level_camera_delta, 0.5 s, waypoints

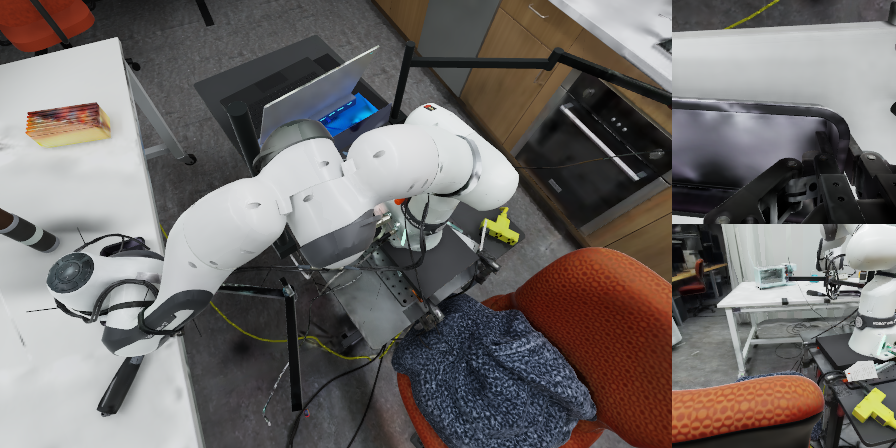R -509 824 158, -23 97 -1, 34 8 -94, 14. Camera 847, 0 89 45, 100 0 0

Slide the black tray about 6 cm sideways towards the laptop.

R500476499500499500523
